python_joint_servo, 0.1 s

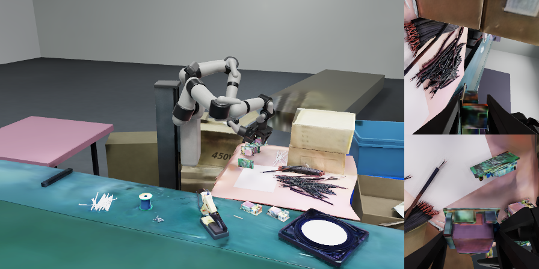R joints -67 51 -58 -115 -92 -76 1, 406 -78 181, -2 30 -95, -77 61 20, 49. L joints -104 21 -121 -126 -123 -31 -69, 418 -25 166, 90 -35 -25, 28 3 96, 27. Torso joints 560. Base. Camera 321 -1876 863, -11 93 -34, 99 12 0
right.servo_j([-1.169, 0.894, -1.005, -2.009, -1.597, -1.324, 0.012])
right.gripper.move(0.049)
left.servo_j([-1.820, 0.374, -2.119, -2.198, -2.142, -0.540, -1.199])
left.gripper.move(0.027)
torso.move(0.560)
base.move(0.000, 0.000, 0.000)

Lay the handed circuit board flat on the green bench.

right.servo_j([-1.169, 0.894, -1.011, -2.009, -1.597, -1.324, 0.007])
right.gripper.move(0.044)
left.servo_j([-1.820, 0.374, -2.119, -2.198, -2.142, -0.540, -1.201])
left.gripper.move(0.046)
